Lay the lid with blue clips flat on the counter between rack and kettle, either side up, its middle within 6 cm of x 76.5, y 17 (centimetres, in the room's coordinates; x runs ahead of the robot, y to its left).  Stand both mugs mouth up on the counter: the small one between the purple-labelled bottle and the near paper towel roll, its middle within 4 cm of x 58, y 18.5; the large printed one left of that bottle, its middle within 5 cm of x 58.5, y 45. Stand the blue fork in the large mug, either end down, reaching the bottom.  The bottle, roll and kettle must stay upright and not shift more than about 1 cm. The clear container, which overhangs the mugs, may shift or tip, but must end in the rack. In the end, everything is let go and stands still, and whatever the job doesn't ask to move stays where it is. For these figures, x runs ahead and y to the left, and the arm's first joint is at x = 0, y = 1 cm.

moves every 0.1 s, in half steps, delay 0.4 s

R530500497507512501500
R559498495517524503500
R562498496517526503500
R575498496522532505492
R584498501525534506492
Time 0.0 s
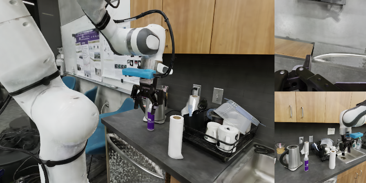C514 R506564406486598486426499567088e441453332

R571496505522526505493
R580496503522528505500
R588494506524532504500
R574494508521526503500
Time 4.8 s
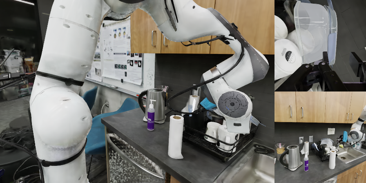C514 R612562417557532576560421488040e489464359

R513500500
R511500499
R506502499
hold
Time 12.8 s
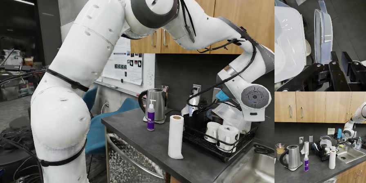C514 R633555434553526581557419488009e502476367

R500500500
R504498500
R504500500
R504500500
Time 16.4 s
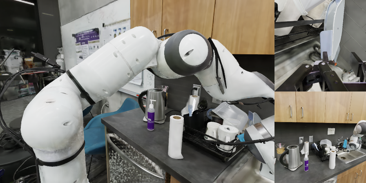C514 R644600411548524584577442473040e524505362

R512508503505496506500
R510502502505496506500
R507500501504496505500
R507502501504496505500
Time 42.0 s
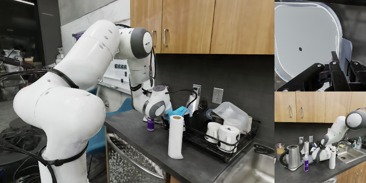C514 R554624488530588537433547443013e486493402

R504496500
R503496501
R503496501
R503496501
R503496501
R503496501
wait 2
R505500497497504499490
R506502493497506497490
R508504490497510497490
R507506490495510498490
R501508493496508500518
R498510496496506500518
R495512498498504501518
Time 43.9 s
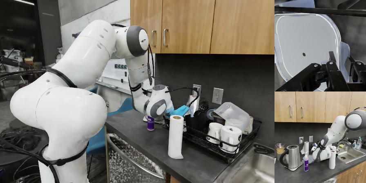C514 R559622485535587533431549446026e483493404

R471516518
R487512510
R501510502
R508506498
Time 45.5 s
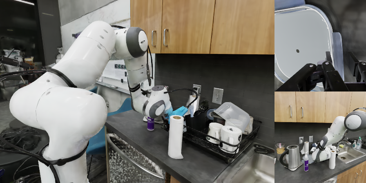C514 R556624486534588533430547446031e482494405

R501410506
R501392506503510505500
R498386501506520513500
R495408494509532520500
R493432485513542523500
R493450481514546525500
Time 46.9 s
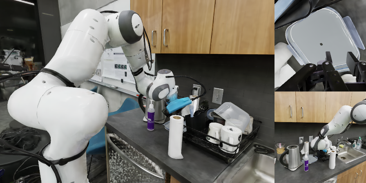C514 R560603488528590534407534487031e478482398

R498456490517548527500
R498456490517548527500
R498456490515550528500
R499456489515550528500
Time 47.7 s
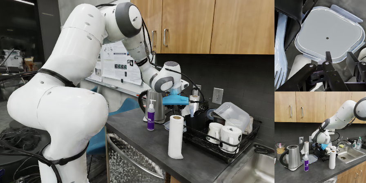C514 R562593487521591537406508533031e477478395

R498458490517548527500
R500458487517548527500
R501460484515550528500
R504462476514550526500
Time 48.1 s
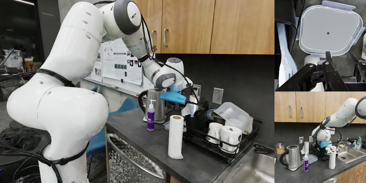C514 R563588487519590539417494555031e476477394

R508466470514550526500
R513470461514550526500
R515474451514552526500
R518478439513552527500
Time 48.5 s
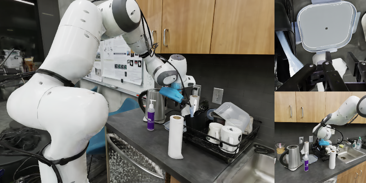C514 R565584487518589542434479572031e476475392

R520482429513552527500
R521484420510552526500
R522486413510552526500
R523486410511554528500
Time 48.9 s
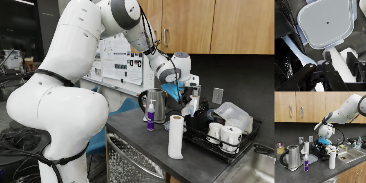C514 R569580484518588545456467584031e476474390

R521486411513554527500
R522486413513554527500
R522486413513552527500
R520488414513552527500
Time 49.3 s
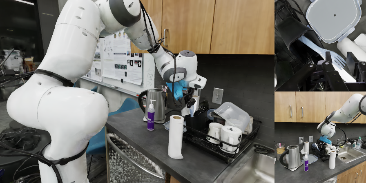C514 R575578475520587544483459589031e477472388

R520488414513552527500
R521488416513552527500
R521488416513554527500
R522488417513554527500
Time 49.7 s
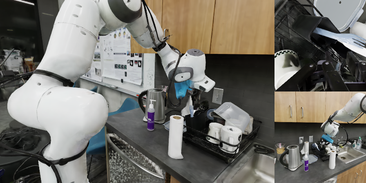C514 R583577463522587543514453587031e478470385

R520488418513554527500
R520488418513552527500
R520488418513552527500
R520490418514554526500
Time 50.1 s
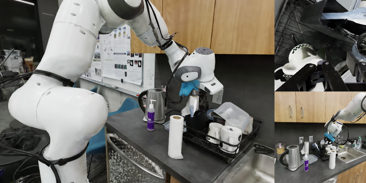C514 R589576453523588542538452579031e479469382

R521490420514554526500
R518492424515554528500
R515494427515554528500
R513496432514554526500
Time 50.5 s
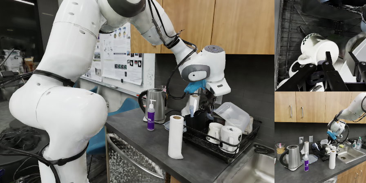C514 R595574443524588541561454564031e481469380

R513498437514554526500
R507504444514554526500
R506508447514554526500
R503516450513554527500
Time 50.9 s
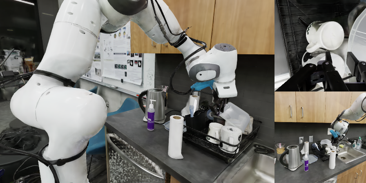C514 R601573431524589539582460540031e483468378

R500522452512556525500
R498526453512556525500
R496528453512556525500
R496528453512556525500
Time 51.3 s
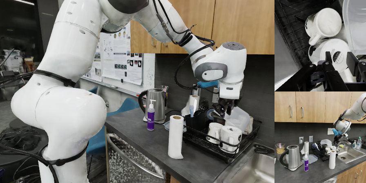C514 R603573425524589539593467519031e484468377

R498526453512556525500
R497520464508540518500
R496518467508538518500
R495518469508536518500
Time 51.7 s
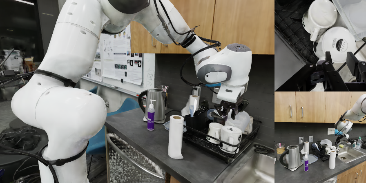C514 R605576420524589538597477493031e484469378

R494518468508536518500
R494514472506528513500
R495514474506526513500
R495512474506526513500
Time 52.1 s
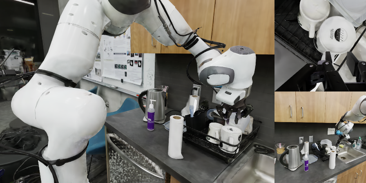C514 R605578415523590537595487471031e485470378

R494514472506528513500
R496514471507530515500
R495512476505524511500
R493510481504518509500
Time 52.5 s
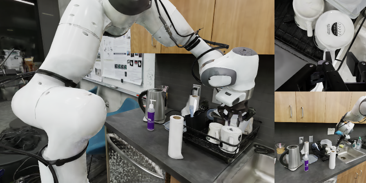C514 R606579413523590536592492461031e486470379

R493508485503512505500
R492506488503508505500
R492504488502508504500
R492504488502506504500
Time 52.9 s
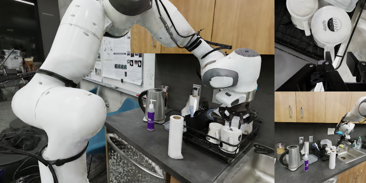C514 R606580411522591536588497452031e486471379

R492504488502506504500
R492504493
R494502496
R496500500
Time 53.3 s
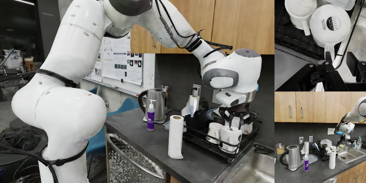C514 R606581410522591535586499450031e487471379

R497498503
R497498503
hold
hold
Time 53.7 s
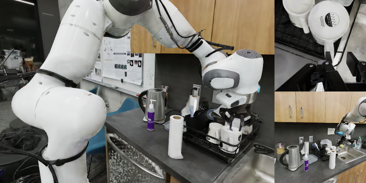C514 R606582409522591535585500448031e487471379

hold
hold
R505522502
R510546508502504499500
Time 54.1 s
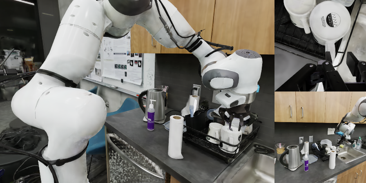C514 R605582409522591535585500448031e486471379

R511564510
R516578510
R522570505496498495500
R526556504495498494500
R528542505497498493500
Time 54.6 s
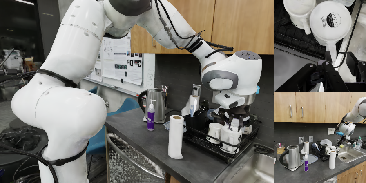C514 R605583410521591537584502446031e487472380

R528534507497498493500
R521532512497498493500
R516532515497498493500
R517526512497498495500
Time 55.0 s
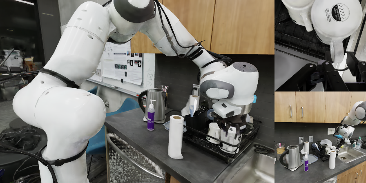C514 R604593411520591536584503445031e490476383

R516526510497496495500
R515526509499496494500
R516528510499496494500
R516530510499498494500
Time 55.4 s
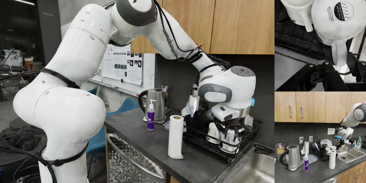C514 R604596412521591536583502445031e490477385

R517532508497498495500
R519532507497498495500
R519528507497496495500
R520524504497496495500
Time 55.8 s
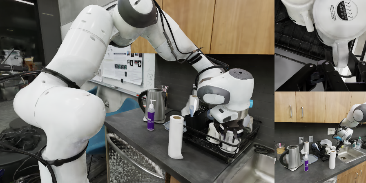C514 R603598413521591536584502445031e491478385

R520518504497498495500
R521514503
R521512503
R521510503
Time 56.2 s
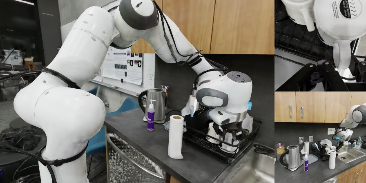C514 R603601414521591536584502445031e492479386

R518510501
R513508500
R508504498
hold
